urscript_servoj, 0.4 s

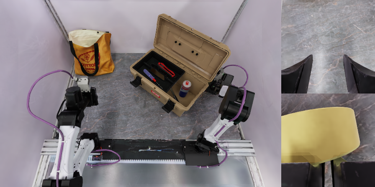R joints -25 104 51 2 -21 7, 391 -405 20, 69 9 -72, -25 -90 -36, 9. L joints 1 37 44 -41 0 1, 229 310 213, 84 2 -55, 2 -100 0, 56. Camera -166 9 954, 49 3 -87, 1 -100 -3
servoj([-0.4346, 1.8151, 0.8918, 0.0315, -0.3620, 0.1137]) # right
rq_move(228) # right
servoj([0.0235, 0.6372, 0.7766, -0.7159, 0.0040, 0.0094]) # left
rq_move(80) # left

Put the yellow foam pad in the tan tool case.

servoj([-0.4383, 1.7934, 0.8900, 0.0392, -0.3692, 0.1173]) # right
rq_move(227) # right
rq_move(79) # left
